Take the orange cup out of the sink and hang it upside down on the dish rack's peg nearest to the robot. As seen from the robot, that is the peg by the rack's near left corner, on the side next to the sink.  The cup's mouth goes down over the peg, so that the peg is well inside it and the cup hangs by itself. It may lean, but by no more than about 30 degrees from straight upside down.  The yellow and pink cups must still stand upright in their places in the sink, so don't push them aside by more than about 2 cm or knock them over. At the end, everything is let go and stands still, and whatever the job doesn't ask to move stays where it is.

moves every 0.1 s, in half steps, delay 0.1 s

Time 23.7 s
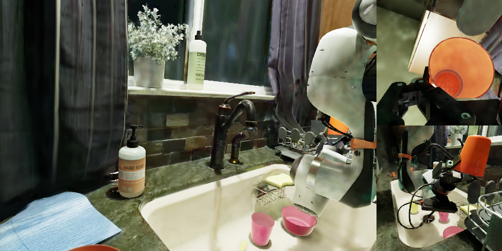C510 R641524433555436554454531583074e602457364

R521592507
R519590507
R519582505506500503490
R520572503508502503490e500574542
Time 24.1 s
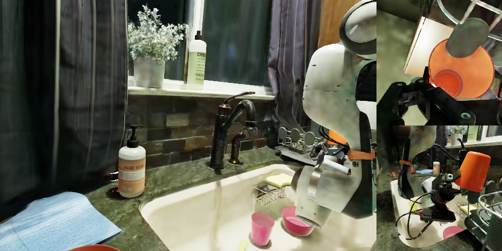C510 R642534434553437556453533582074e600464368

R518560501508502503490e504564537
R516550498507502505490
R513542496510502504490
R509538495510502504490
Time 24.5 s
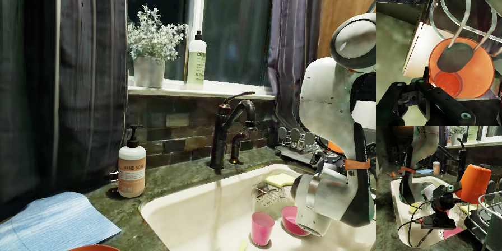C510 R644540435554437556454534582074e600470371

R507538493510500504490
R509538491508500503490
R507534491508500503490
R507530491508502503490
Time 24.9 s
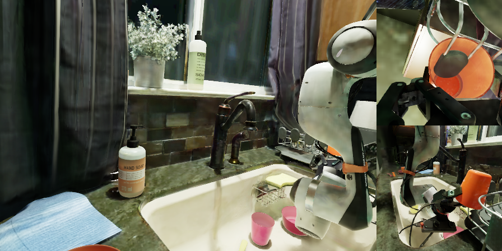C510 R645542435554437556454533582074e600472373

R505524491508502503490e511532522
R505522491508502503490e511530520
R505522491508502503490
R505522491508500503490
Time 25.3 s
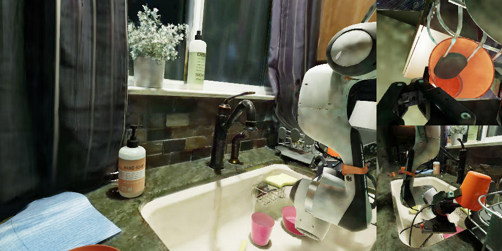C510 R645543435554437555454533583074e601473374

R505522493506500503490
R505518493
R505510497
hold
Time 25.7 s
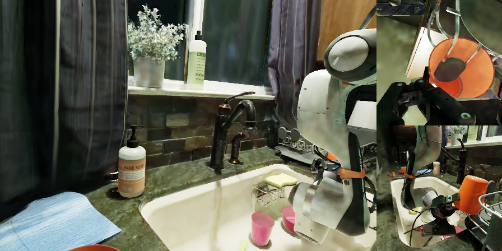C510 R646546434555436554453531583074e601476375

R500492500
R498492498
R498492498
R500494498
